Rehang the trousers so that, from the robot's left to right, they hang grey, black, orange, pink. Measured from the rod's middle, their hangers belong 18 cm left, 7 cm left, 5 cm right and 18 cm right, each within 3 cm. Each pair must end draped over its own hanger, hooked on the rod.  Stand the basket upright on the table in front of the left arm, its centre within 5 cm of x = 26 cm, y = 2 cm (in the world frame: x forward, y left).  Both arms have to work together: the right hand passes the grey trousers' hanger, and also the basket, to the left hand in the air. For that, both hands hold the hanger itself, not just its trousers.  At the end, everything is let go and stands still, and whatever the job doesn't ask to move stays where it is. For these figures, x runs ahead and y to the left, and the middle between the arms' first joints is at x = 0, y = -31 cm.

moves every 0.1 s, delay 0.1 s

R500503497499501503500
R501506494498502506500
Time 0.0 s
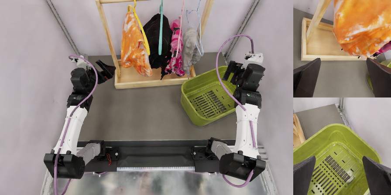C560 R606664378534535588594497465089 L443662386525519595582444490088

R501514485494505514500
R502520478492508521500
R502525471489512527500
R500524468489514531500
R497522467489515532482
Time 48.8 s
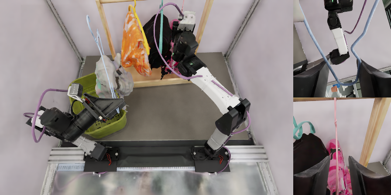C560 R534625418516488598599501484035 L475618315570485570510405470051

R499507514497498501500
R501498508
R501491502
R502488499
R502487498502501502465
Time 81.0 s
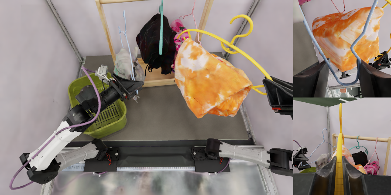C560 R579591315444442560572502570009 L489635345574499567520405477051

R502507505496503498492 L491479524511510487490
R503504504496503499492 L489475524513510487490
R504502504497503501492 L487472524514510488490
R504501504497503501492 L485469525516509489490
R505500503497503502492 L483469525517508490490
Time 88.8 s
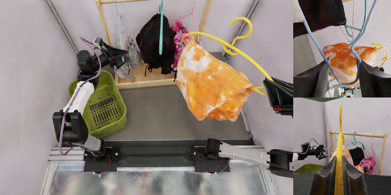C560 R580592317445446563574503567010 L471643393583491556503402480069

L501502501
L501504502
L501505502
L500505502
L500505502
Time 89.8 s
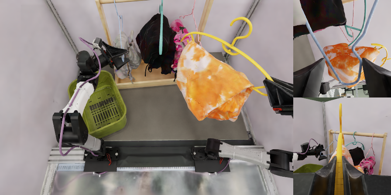C560 R580592317445446563574503567010 L469645393581492557504402481071

L464490471505499502500
L467478464511498505500
L486462470519494509500
L501455479523490513500
L514458491524487517500
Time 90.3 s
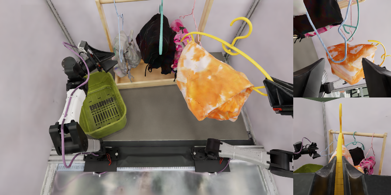C560 R580592317445446563574503567010 L457638384577488563511406469071

L518458502524482519500
L521465509524479520500
L522472513522476521500
L526480517521474523500
L528484520521472524500
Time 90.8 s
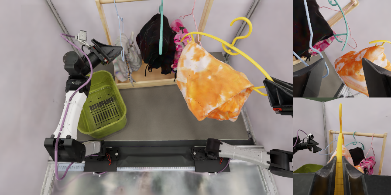C560 R580592317445446563574503567010 L469623384568483571537424446071

L530488521520470525467
L530492524520468526467
L530495526518467527475
L529496527517465527500
L528494523516464527500
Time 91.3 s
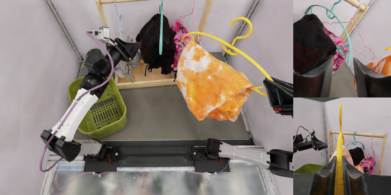C560 R580592317445446563574503567010 L488621388553481583569452445038

L527490519517463526500
L526485513517463524500
L525481510518463522500
L523479504517463520500
L521479500515464518500
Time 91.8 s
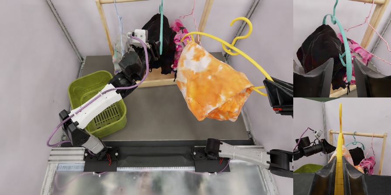C560 R580592317445446563574503567010 L507622391527478594594486469038

L511481497512470514500
L503482496508476509500
L491483497505484505500
L489480497504490501500
L491484497503495499500
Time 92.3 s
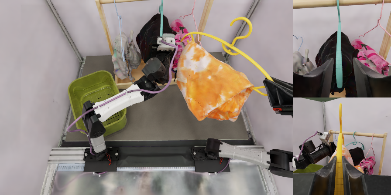C560 R580592317445446563574503567010 L512621391505472596600502495038

L497487497503499499500
L501490498
L502491498
L503492498
L504494498
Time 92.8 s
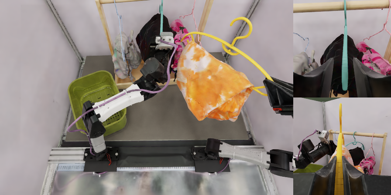C560 R580592317445446563574503567010 L510618390503471596600501498038

L504497499
L504500500
L504501501
L503501501
L503502501
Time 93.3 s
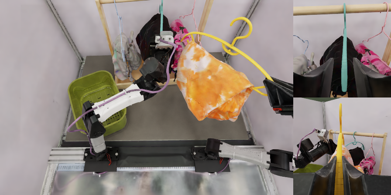C560 R580592317445446563574503567010 L511617390504470595600501496038

L502502501
L501502501
L501502501
L500502501
L500502501
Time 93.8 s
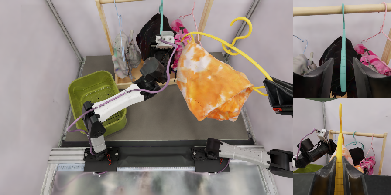C560 R580592317445446563574503567010 L511617390504469595600501496038

hold
hold
hold
hold
hold
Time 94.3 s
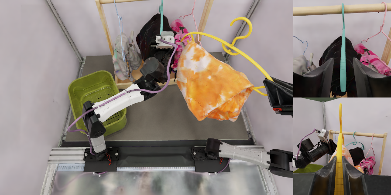C560 R580592317445446563574503567010 L511617390504469595600501496038

hold
hold
hold
hold
hold
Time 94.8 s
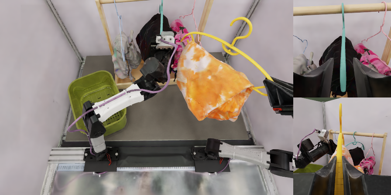C560 R580592317445446563574503567010 L511617390505470595600502496038

hold
hold
hold
hold
hold
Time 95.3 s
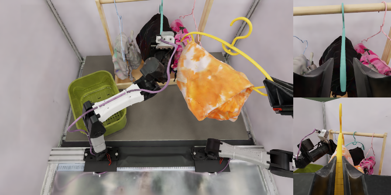C560 R580592317445446563574503567010 L511617390505470595600502496038

hold
hold
hold
hold
hold
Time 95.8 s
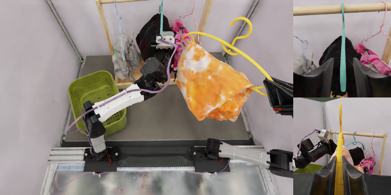C560 R580592317445446563574503567010 L511617390505470595600502496038

hold
hold
hold
hold
hold
hold
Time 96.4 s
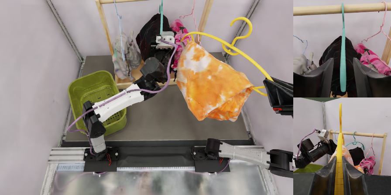C560 R580592317445446563574503567010 L511617390505470595600502496038

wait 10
L500504504
L500507508
L501517520498500499500
L503526530
L503529536
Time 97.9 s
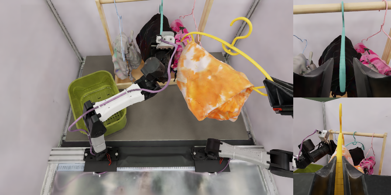C560 R580592317445446563574503567010 L511620394503471596600501497038

L505528536499503500500
L507520527500504500500
L507512519501505499500
L506506513501504499500
L505502510501504498500
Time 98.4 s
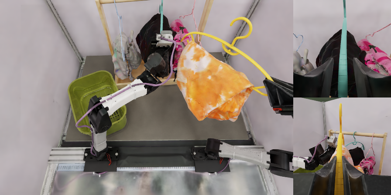C560 R580592317445446563574503567010 L512630405504473596600502497038

L503499507501503498500
L502496505502502498500
L501493503502502498500
L501491501502502498500
L500490501502502498461
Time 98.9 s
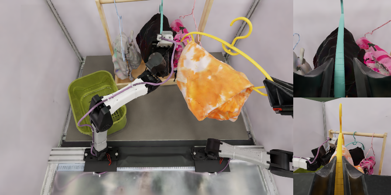C560 R580592317445446563574503567010 L513632406505474596600502496038

L499490501502502498461
L499491501502501498475
L500493500502501498492
L500493499502501498492
L499493499502501498492
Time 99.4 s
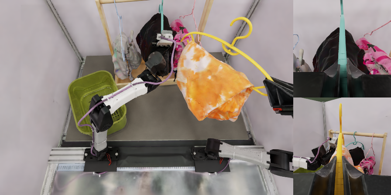C560 R580592317445446563574503567010 L513631407505474596600502495008

L499493499
L499493499
L499493498
L499493498
L499494498
L499494498
L499494498
L499494498
L499494498
L499494498
L499494498
L499494498
L499494498
L499494498
L499495498
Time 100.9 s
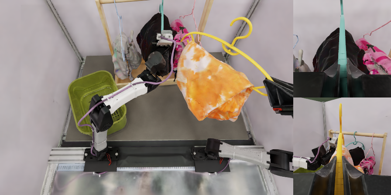C560 R580592317445446563574503567010 L513631407506473596600501494008

L499496499
L499497499
L499497499
L499498499
L499498500
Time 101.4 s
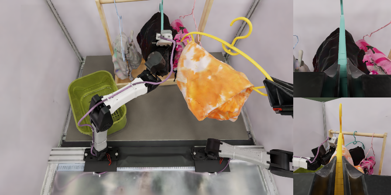C560 R580592317445446563574503567010 L513630407506472596600500494008

L499498500
L499498500
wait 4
L498499501500500501492
L497498503
L489498503500499502492
L481497504500498503492
L470499503500497503492
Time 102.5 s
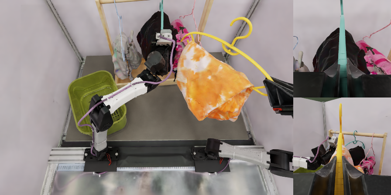C560 R580592317445446563574503567010 L512629408506471596600500494008

L461500499499496503492
L457502496499496503492
L459502496499496502492
L470503497499497501492
L473505499499497501492
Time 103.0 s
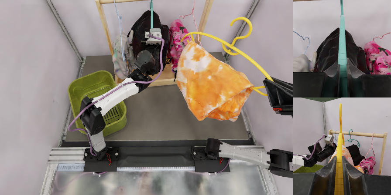C560 R580592317445446563574503567010 L499628407503472596600502498008

L476505499499497500492
L475505500499497500492
L477504499
L482504499
L483506499
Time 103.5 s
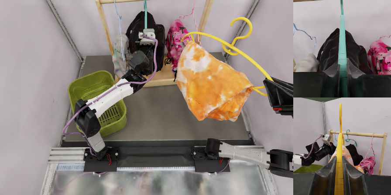C560 R580592317445446563574503567010 L493628407502472596600504499008

L484508499499497499492
L484510498498497499492
L485511498498497499492
L489513498498498499492
L491514498497498499492
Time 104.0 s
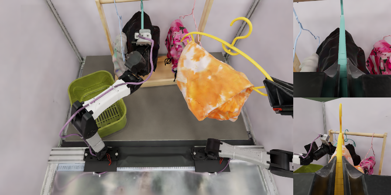C560 R580592317445446563574503567010 L490628406501472596600504500008

L494514499497498499492
L495513500497498499492
L495513500498498499492
L495513500498498499492
L495513500498498500492
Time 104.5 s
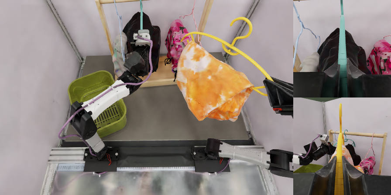C560 R580592317445446563574503567010 L489629406501473596600503500008

L495510500498498500492
L495504500
L495502500
L496502501
L498502501
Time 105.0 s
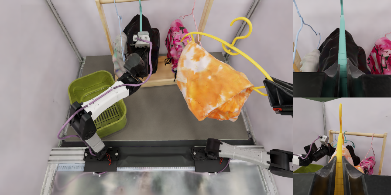C560 R580592317445446563574503567010 L488631406500474596600503501008

L500502501
L500502501
L501502501
L501502501
L501502501
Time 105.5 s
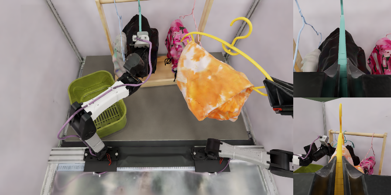C560 R580592317445446563574503567010 L488631406499474596600502502008

L501502501
L501502501
L501502501
L501502501
L501502501499500500530
L501502501499500500530
L501502501499500500527
L502507501498500502500
L502508502497500503500
L502509502497500503500
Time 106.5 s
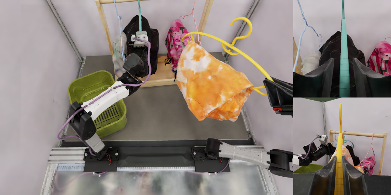C560 R580592317445446563574503567010 L487629405498471596600500502037

L502508502497500503500
L502506499497500503500
L502503496498500502500
R494500503499499501492 L503496487499499501500
R488499505 L502488478501498500500
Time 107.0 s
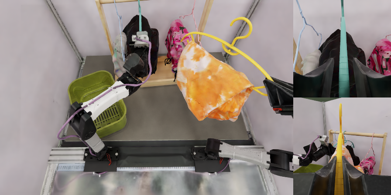C560 R580592317445446563574503567010 L487630405498473596600501502037

R471499513499500502492 L501479467502497500500
R455500521 L502473457502497500500
R442500531498504502492 L496468452502498501500
R437499537498507502492 L490466450502498501500
R437496542499513503492 L471471465506502502500
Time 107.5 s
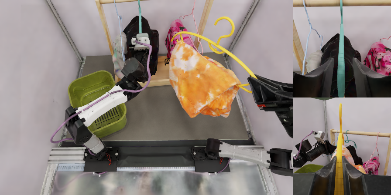C560 R565594323445447565574504567010 L488619391498470595600498502037

R441496545500516503492 L456478481510505503500
R448494546501519504492 L460491494510506505500
R455492546502522506492 L473496501509506505500
R463492549503524507492 L501502502506508505500
R468494551503526507492 L517509504502508505500
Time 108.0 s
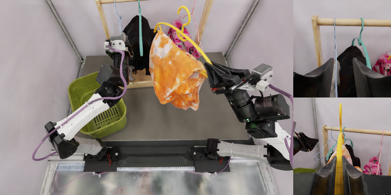C560 R538596341456450575586502552010 L470609384498459591600496501037

R475499555503526507492 L519512505500506505500
R481503558503526506492 L516511505500505504500
R486509559503523506492 L514512505499504504500
R488514558503520505492 L513512505499504503500
R492512554503516505492 L512511505499503503500
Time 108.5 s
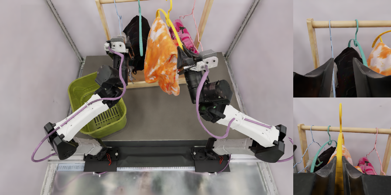C560 R522604366479451585597501525010 L473610384503458591600499496037

R492512551504512505492 L509508504
R492508546504509504492 L505505503
R493501541504507505492
R498491528505504506492 L498497499
R502485518506502506492 L498497498
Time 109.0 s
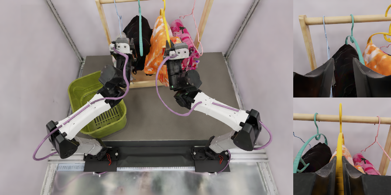C560 R514616387490453588599498510010 L475613385506459591600502494037

R506481506506500506492 L498497499
R507480500505499505492 L498498499
R506480498505499504492 L497498499
R505482497504499503492 L498498499
R505483498504499503492 L498499499
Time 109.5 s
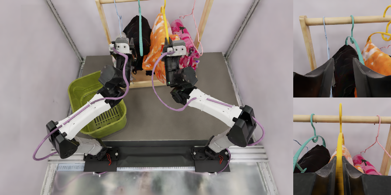C560 R515615389493452587600501509010 L475613385506459591600501494037

R504484498504499503492 L498499499
R504486498504499502492 L498499499
R502491498503498501492 L498499499
R499496499 L498499499
R498498499 L498499499
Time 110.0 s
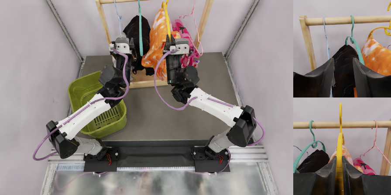C560 R516611388494449586600503509010 L475613385506459591600501494037

R499499499 L498499499
L498499500
L498499500
L498499499
hold
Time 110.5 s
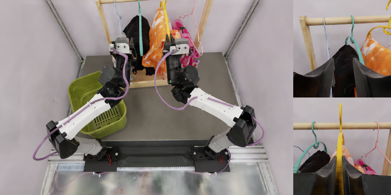C560 R516611388492448585599503511009 L475613385506459591600501494037

hold
hold
hold
hold
hold
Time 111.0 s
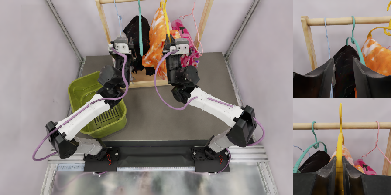C560 R516611388492448585599503511009 L474612385505458591600500495037

hold
hold
hold
hold
hold
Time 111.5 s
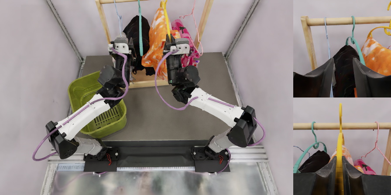C560 R516611388492448585599503511009 L474612385505458591600500495037

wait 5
R500501504
R500502507
R502502516500501501492
R502501524
R498501529
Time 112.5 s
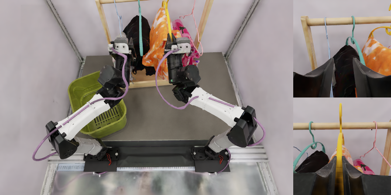C560 R519611391495448585600504508009 L474612385505458591600500495037

R493503532
R489505529
R487506526499497500492
R488507523500497500492
R489506521500497500492
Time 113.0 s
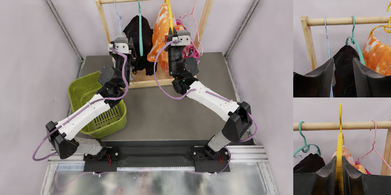C560 R519612400496449586600504507009 L474612385505458591600500495037

R490510518
R492512516
R492514513
R493516512
R494519512
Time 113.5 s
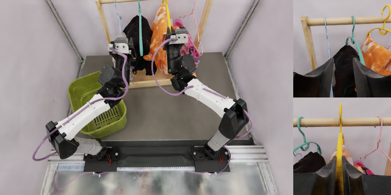C560 R518614404495450586600504508009 L474612385505458591600500495037

R494522513
R494524513
R494526512
R494528512
R494529511
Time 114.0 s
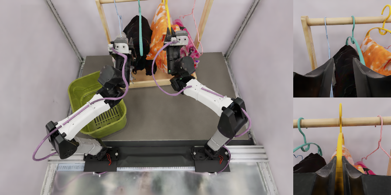C560 R518616404495447584599506509009 L474612385505458591600501495037

R494528512497500498492
R494525510
R495519507
R496516505
R496514505
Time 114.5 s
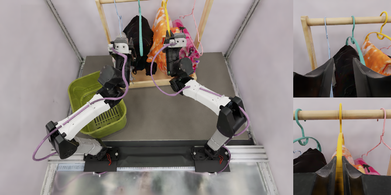C560 R518621406494449586600503509009 L474612385505458591600501495037

R496513504
R496511504
R496511504
R496511504
R496511504
